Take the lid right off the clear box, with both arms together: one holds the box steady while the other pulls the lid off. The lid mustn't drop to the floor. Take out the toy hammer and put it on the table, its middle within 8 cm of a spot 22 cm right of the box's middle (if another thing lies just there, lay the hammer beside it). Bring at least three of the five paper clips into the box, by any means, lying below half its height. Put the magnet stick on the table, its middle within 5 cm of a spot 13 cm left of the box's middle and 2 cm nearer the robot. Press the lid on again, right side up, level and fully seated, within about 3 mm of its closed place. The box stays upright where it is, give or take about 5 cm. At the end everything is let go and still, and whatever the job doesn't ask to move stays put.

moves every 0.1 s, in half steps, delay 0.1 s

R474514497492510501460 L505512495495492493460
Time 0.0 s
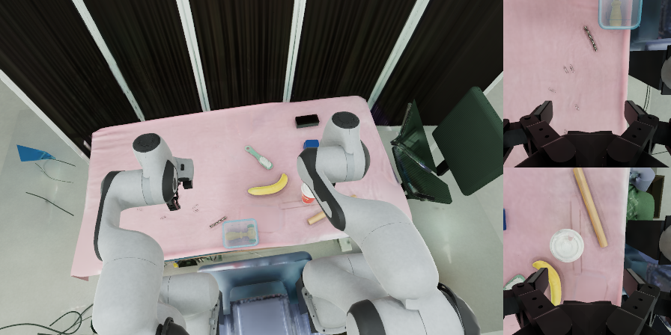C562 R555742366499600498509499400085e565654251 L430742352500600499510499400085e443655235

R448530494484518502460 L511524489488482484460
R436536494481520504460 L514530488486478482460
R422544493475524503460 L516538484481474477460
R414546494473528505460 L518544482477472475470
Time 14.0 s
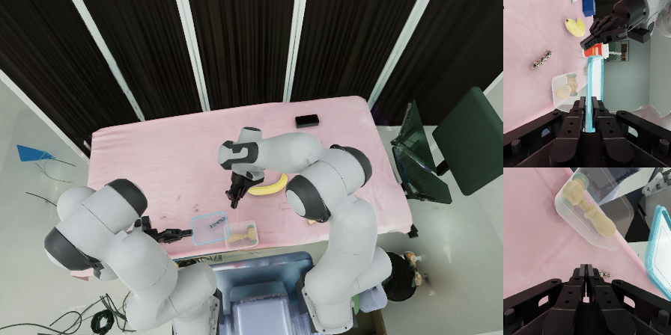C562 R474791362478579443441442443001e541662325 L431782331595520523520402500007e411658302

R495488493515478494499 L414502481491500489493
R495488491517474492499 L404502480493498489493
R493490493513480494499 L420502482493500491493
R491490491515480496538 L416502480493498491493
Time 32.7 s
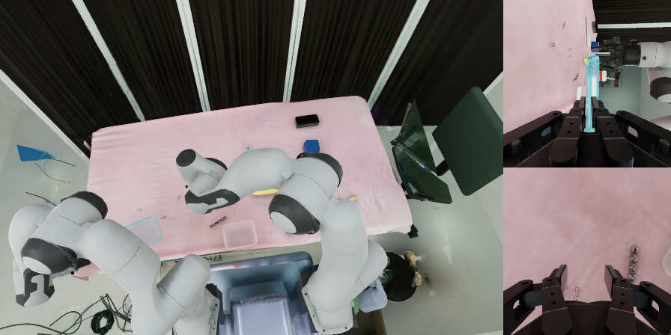C562 R444793372506600501562497421044e527666322 L369784323590516539515401507007e381681304

R419508518494456503500
R436506516494466501500
R427508517494462503500
R421508519494456503500
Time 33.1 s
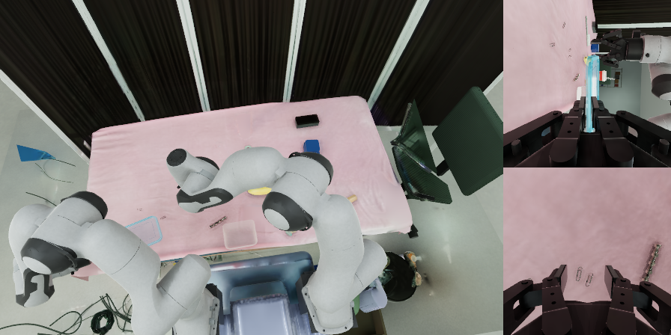C562 R435793374503600502575499433044e523670325 L369784323590516539515401507007e381681304

R409516521494454503500
R405522523494458503500
R419526520494468501500
R431534518492480499500
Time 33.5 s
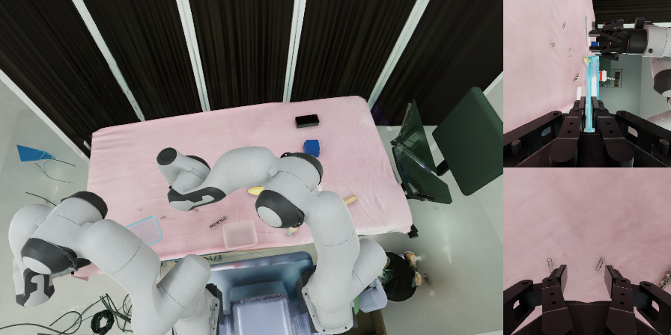C562 R423794376499600503587502450044e518676328 L369784323590516539515401507007e381681304

R445536518492488497500
R454536517492494497500
R460532517494496497500
R468526516494496497500
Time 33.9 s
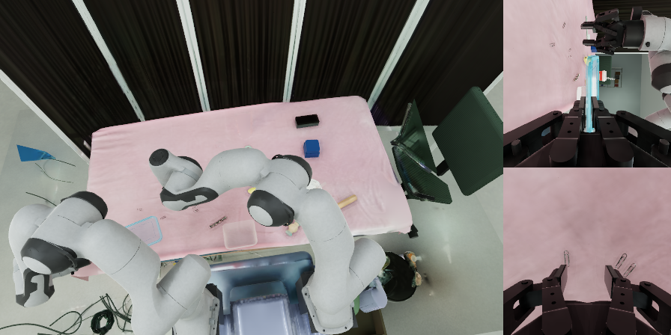C562 R416799377499600501588501453044e513683331 L369784323590516539515401507007e381681304

R474520515496496498500
R478518515
R482516514
R484516514497498496500
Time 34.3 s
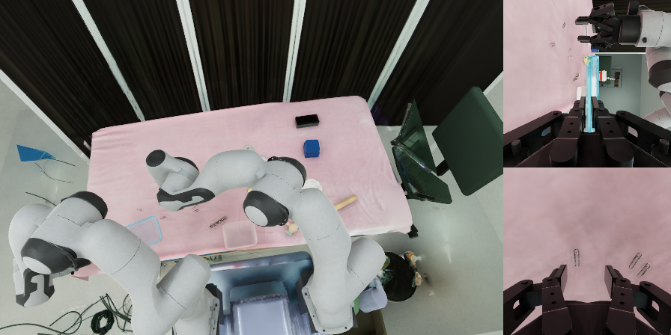C562 R412802378499600501589502454044e511687332 L369784323590516539515401507007e381681304

R484516514497498496500
R488512513497498496500
R493510511
R497506512494498497500
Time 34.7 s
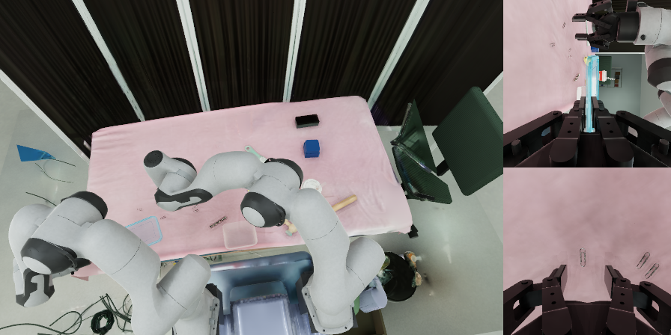C562 R410803378499600502589502454044e509690332 L369784323590516539515401507007e381681304

R501504510
R503504510
R501504508
R500504504
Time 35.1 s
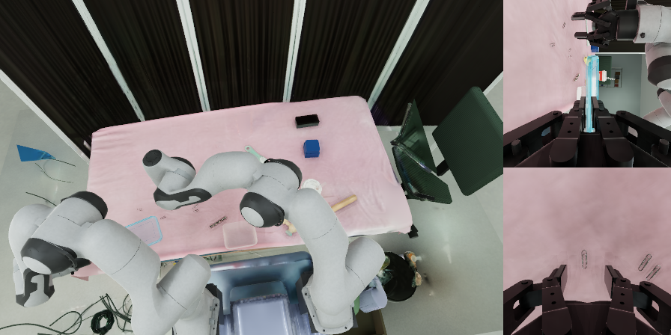C562 R410803379500600501589500454044e509691333 L369784323590516539515401507007e381681304

hold
hold
R499498494
R499496492
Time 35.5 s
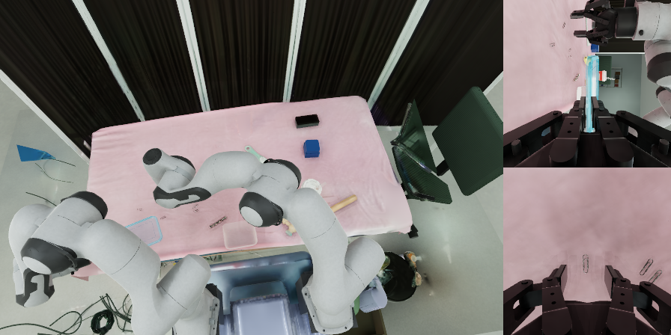C562 R410804380501600500589500455044e508692333 L369784323590516539515401507007e381681304

R499496492
R501496494
R502498496
hold
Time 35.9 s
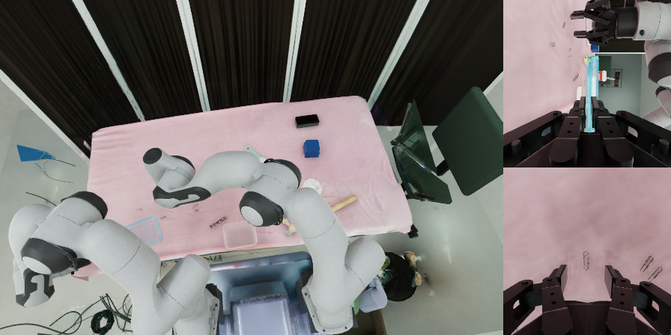C562 R410804379500600499589500455044e509692334 L369784323590516539515401507007e381681304

R504498498
R504510502502494498500
R503518504502488498500
R502520504502490498500
R502524504502492498500
